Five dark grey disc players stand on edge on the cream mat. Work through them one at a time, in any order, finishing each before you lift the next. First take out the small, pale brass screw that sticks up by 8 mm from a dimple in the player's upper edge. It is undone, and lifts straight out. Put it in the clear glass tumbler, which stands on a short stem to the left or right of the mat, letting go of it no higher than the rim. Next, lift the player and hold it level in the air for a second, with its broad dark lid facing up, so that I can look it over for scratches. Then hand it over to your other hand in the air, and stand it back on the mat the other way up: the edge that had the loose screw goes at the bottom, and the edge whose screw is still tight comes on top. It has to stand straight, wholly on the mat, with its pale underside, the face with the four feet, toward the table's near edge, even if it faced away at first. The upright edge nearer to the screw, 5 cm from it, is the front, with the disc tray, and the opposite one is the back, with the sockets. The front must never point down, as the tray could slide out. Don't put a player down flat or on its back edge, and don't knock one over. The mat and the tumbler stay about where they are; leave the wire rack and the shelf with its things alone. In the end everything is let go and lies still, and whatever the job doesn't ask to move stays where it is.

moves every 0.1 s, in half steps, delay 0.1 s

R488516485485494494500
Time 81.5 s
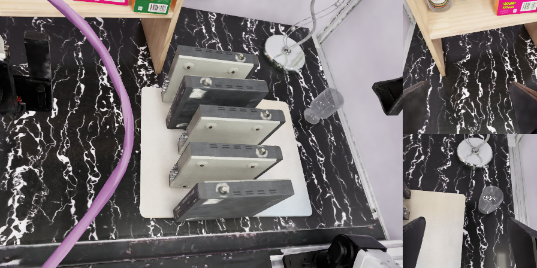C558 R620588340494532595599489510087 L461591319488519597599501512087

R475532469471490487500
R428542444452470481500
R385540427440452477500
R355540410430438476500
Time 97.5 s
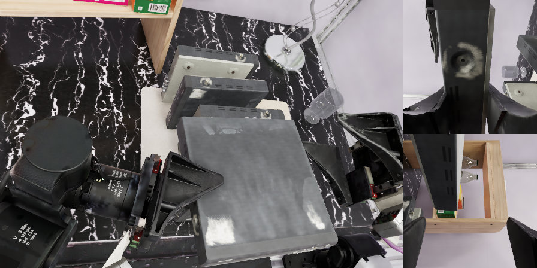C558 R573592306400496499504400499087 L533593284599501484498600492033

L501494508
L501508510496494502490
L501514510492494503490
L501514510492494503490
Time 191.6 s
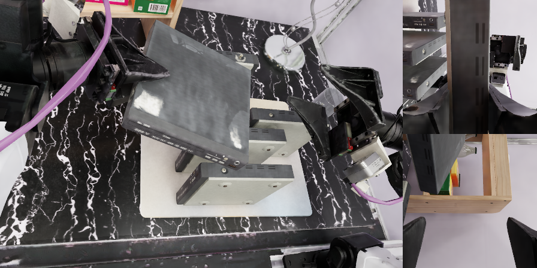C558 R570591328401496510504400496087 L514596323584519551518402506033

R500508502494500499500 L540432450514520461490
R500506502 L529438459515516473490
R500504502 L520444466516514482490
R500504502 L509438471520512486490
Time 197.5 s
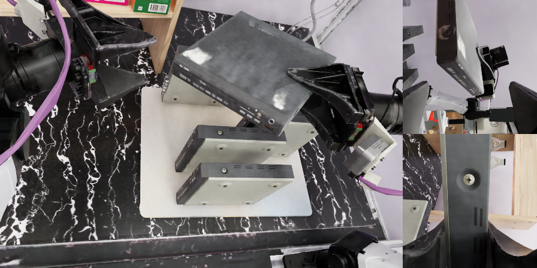C558 R558585324402519510483403520032 L506587324581497558497400499086

R536412536461558474490 L491532509490494503500
R536418536456560477490 L493530507490496503500
R524436539451558485490 L498526504492498501500
R511450543449554488490 L498520502494498499500
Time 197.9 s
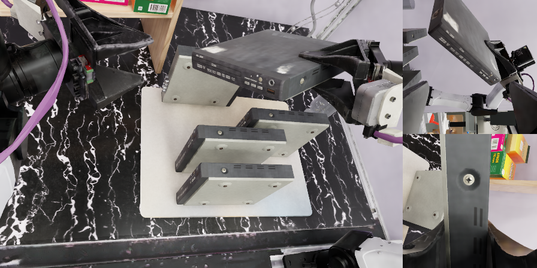C558 R562581328415546525473420554032 L505588325580499560498400500086

R490476551446546496490 L500516502
R473496559445538502490 L500514500
R460526570447530504490 L500510500
R453546579447524504490 L500504500
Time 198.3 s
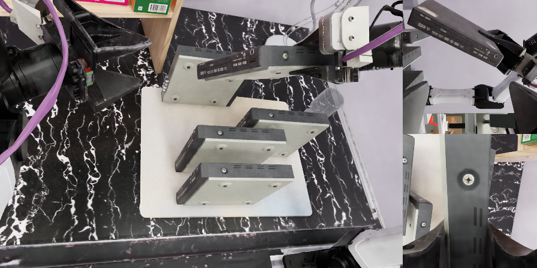C558 R561587335429567522480451585032 L505590325579500561498400502086

R453566577451520503490
R456578574456518501490
R460580554464514498490
R461572540470512497490
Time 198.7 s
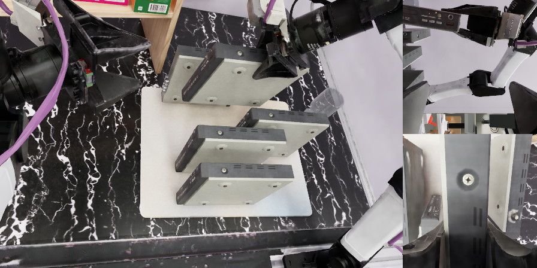C558 R555609347441580505488484598032 L505591325579500561498400503086

R467538525484506502490
R476510517493504505490
R483474510505502511490
R485452506511502513490
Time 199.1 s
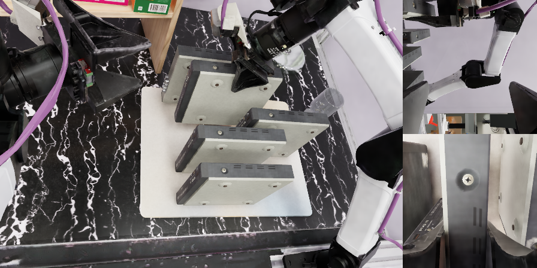C558 R553625351448585494492502600032 L505590325579500561498400502086

R487444507512500515490
R487444505512500515490
R487444505512500515490
R487446505512500515490
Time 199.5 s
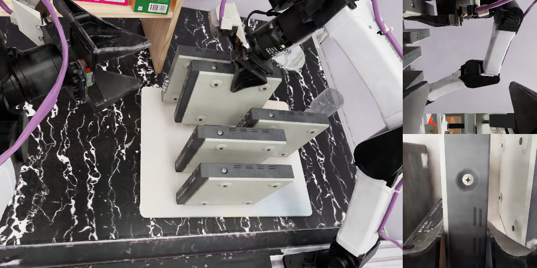C558 R552625351448585494493502600032 L505590325579500561498400502086

R488450503512500515490
R490458501509498513490
R492464497507498511490
R492468497507498511490
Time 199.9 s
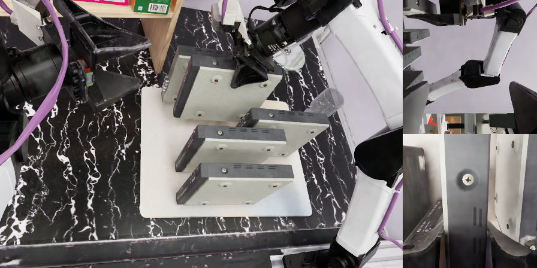C558 R552622352447584497493499600032 L505590325579500561498400502086

R494474495505498509490
R496484496503498506490
hold
R498510504
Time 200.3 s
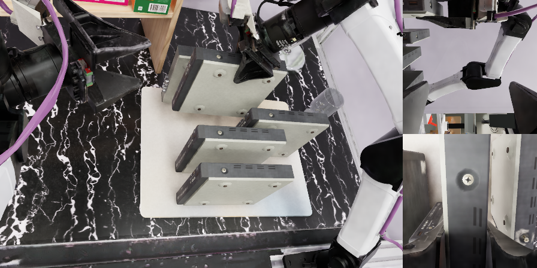C558 R551617351443582499492496600032 L505590325579500561498400502086

R499518506
R499518506
R500518504
R502516504
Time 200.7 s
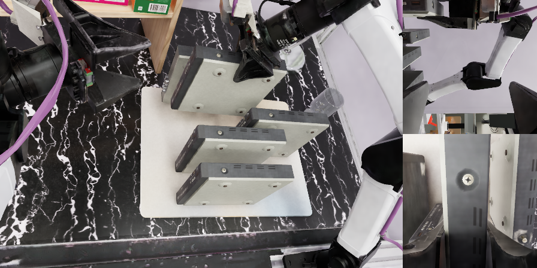C558 R551617351442581500492495600032 L505590325579500561498400502086

R502516502
R502512502
R500512502
R500508502
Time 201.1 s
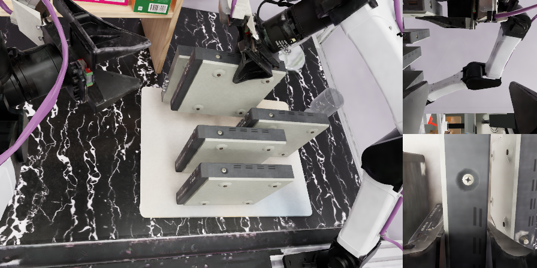C558 R551617351442582499492496600032 L505590325579500561498400502086

R500508502
R489510509500502504490
R478510514499504512490
R457528503501502512490
R437540487501500510490
R442542482506502505490
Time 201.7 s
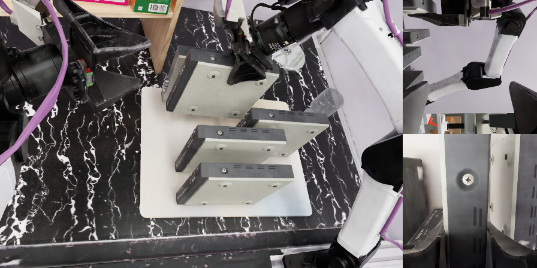C558 R549623352441581498493497600032 L505590325579500561498400502086

R450526478510502499490
R467508486514504502490
R486496496516506502490
R497490506516508502490
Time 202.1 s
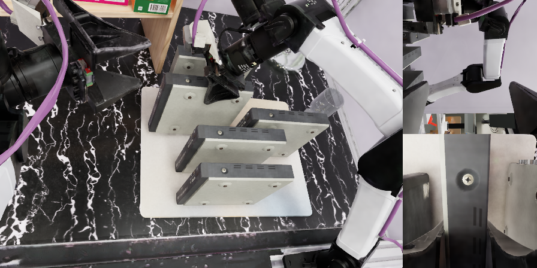C558 R540635347443582493489501599032 L505590325579500561498400502086

R503484508516508502490
R507484509514506502490
R508492505512506499490
R511498505509504495490
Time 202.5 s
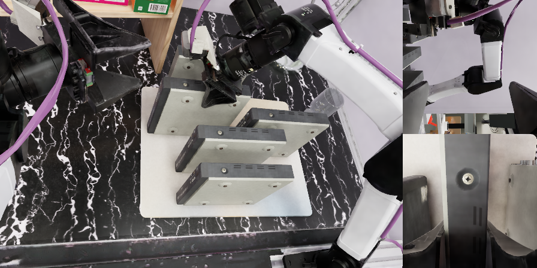C558 R540637346442581495491500600032 L505590325579500561498400502086

R514506504507504493490
R516510504505504490490
R518512502503506488490
R520514502503506488514
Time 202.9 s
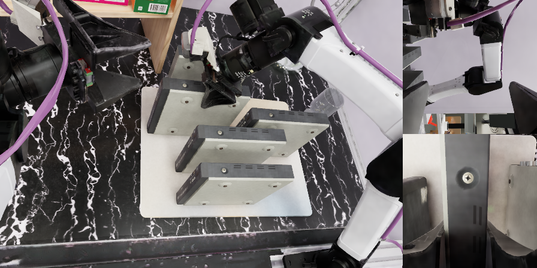C558 R540637346442581496491499600032 L505590325579500561498400502086

R522516502502506486513
R525518495498504486512
R528520483492504485500
R528490481489504493500
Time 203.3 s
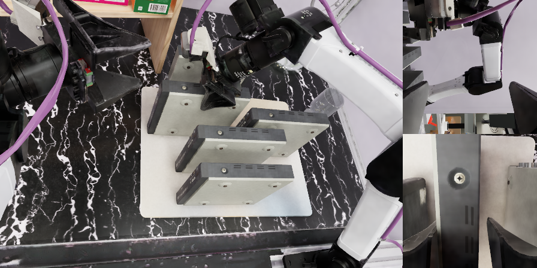C558 R540637346441581496491498600044 L505590325579500561498400502086

R531458477486506500500
R529418477487506511500
R526378483490508519500
R537374514499530512500
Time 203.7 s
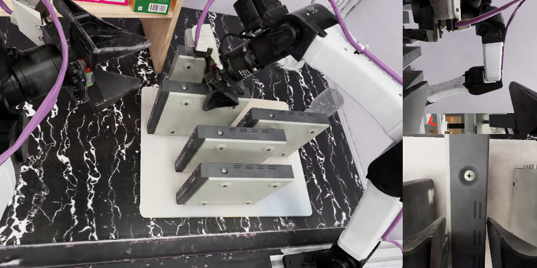C558 R540632345438578493491502600044 L505590325579500561498400502086

R546392539502550502500
R569436566497586488500
R587472590494614479500
R605496608492638477500
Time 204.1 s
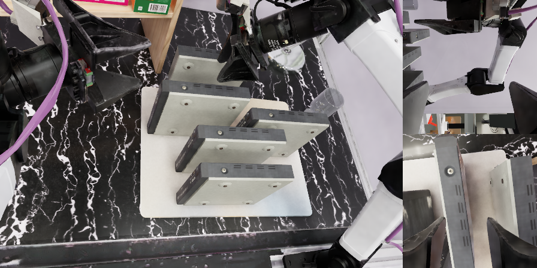C558 R543614351431572509511498599044 L505590325579500561498400502086

R612500619498650480500
R603504608502640486478
R592506597503628490478
R567522570501592492485
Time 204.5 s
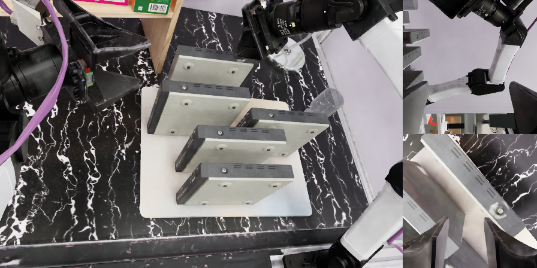C558 R554613366451576543565498576030 L505590325579500561498400502086

R547536549497564492500
R533536532497540492500
R526538523497526490500
R526538519495520487500
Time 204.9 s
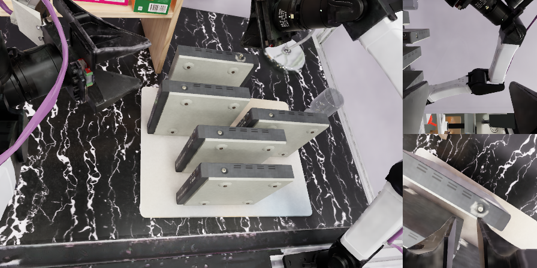C558 R556612371462575554581500558022 L505590325579500561498400502086

R526536517495518487500
R526536517495516487500
R526536517498516486500
R526536517498516486500
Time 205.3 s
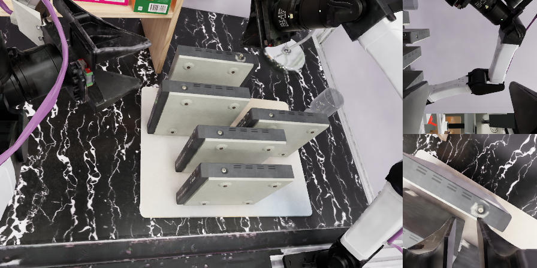C558 R556612371462575554582501557022 L505590325579500561498400502086

R525534515497514488500
R521528510497512490500
R515516508499508492500
R510502505500504496500
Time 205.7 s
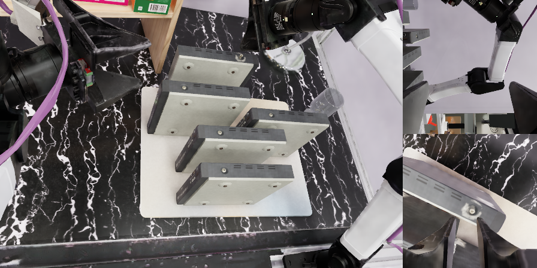C558 R559617373469578555585498552022 L505590325579500561498400502086

R504496500
R500496498
R498496498
R498494496
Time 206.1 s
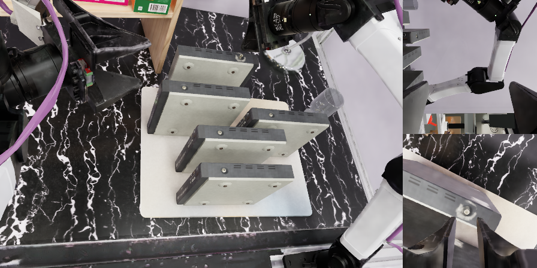C558 R560617374471578555586496551022 L505590325579500561498400502086

R498496498
R498496498
R498496496
R498496498
R498496498
R498496498
R498496498
R500494498
R500494500
R500494500
R498494500
R498496500
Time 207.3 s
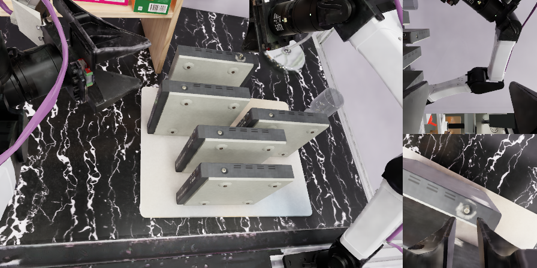C558 R560617373471578555586496551022 L505590325579500561498400502086

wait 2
R500514500498500498500
R500532500494500495500
R500540500492500495500
R500550500491500493500
R500556500489500493500
R500562500487500491500
R500564498487500491500
R500560496487500491500
